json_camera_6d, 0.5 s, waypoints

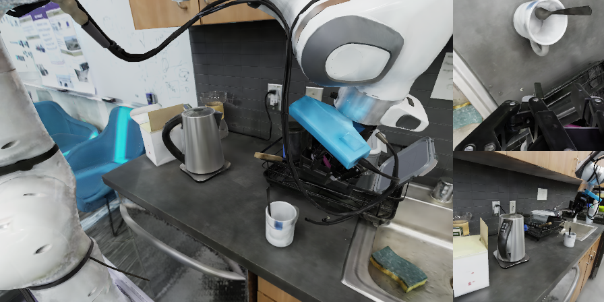R 205 46 513, -9 68 72, -44 -68 58, 38. Camera 500, -6 -88 -47
{"arm": {"position": [0.205, 0.046, 0.513], "rotation": [-0.892, 0.269, -0.364, -0.444, -0.679, 0.585], "gripper": 0.038}}

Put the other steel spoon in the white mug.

{"arm": {"position": [0.336, 0.043, 0.503], "rotation": [-0.974, 0.015, -0.226, -0.069, -0.969, 0.236], "gripper": 0.038}}
